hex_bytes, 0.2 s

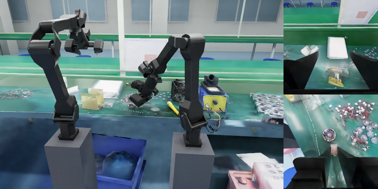R -10 441 938, -37 89 26, 58 0 82, 12. L -281 189 1033, 4 67 74, 100 1 -6, 86. Camera 462, 0 38 93, 100 0 0

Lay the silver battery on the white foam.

837813790800800800F50800800800800800800000
